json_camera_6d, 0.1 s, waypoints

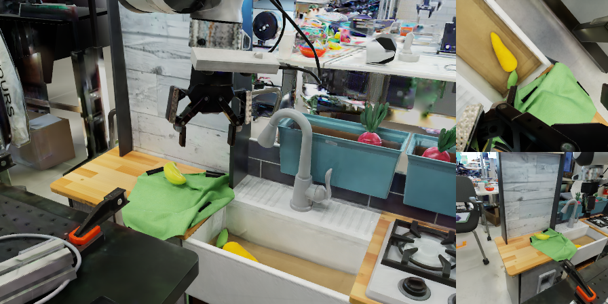R -38 -11 759, -9 95 30, -94 2 -35, 85. Camera 525, 0 -89 -45
{"arm": {"position": [-0.038, -0.011, 0.759], "rotation": [0.341, 0.311, -0.887, -0.936, 0.024, -0.352], "gripper": 0.085}}

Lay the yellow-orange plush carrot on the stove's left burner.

{"arm": {"position": [-0.015, 0.018, 0.786], "rotation": [0.474, 0.272, -0.838, -0.880, 0.118, -0.460], "gripper": 0.085}}
